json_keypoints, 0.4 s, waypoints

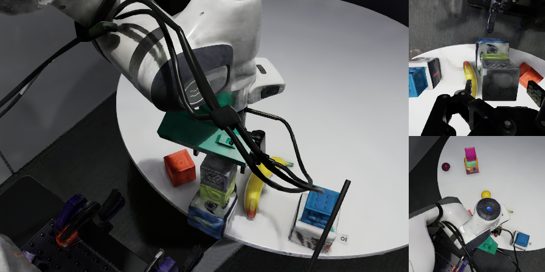R 378 -122 178, 0 0 -100, -18 98 0, 88. Camera 17 -341 754, 53 37 -77, 58 -82 0
{"arm": {"points": [377.9, -122.4, 297.7, 387.6, -175.4, 177.6, 368.2, -69.0, 177.8]}}

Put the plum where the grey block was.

{"arm": {"points": [399.0, -81.9, 355.2, 407.9, -135.0, 235.1, 389.1, -28.5, 235.3]}}
